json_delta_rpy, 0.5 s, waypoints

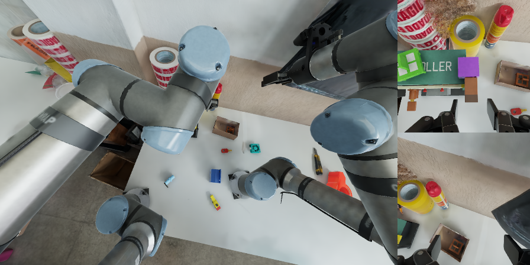R 374 -363 425, 49 0 -87, 1 -100 1, 87. L 338 -59 358, 33 -7 -94, -23 -97 0, 45. Camera 69 6 762, 37 -13 -92, -15 -99 7

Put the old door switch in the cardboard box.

{"left": {"position": {"x": 18.5, "y": -4.3, "z": -55.0}, "rotation": {"roll": -0.1, "pitch": 0.0, "yaw": -0.2}, "grip": 0.53}}
